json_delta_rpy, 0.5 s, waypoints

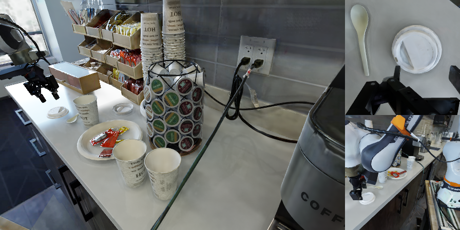R 520 216 64, 7 -24 -97, -25 94 -25, 72. Camera 2 -615 456, 78 35 -52, 40 -92 -3

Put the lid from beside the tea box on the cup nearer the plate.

{"arm": {"position": {"x": -8.8, "y": -22.7, "z": -1.5}, "rotation": {"roll": 14.2, "pitch": 4.0, "yaw": 2.7}, "grip": 1.00}}
